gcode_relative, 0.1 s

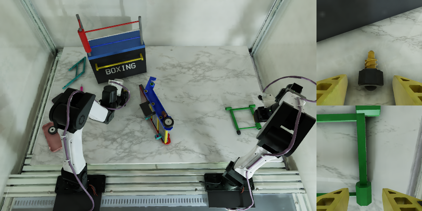R 271 -495 54, 21 2 -98, 9 -100 0, 34. L 455 177 12, 85 -15 -50, -18 -98 0, 48. Camera -170 -5 946, 50 -1 -87, -1 -100 1

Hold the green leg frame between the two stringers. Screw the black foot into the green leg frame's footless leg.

T1 G91 G1 X0.5 Y-0.1 Z-2.9 A0.0 B0.0 C0.0 S33.5
T2 G91 G1 X0.0 Y0.0 Z0.0 A0.0 B0.0 C0.0 S47.8
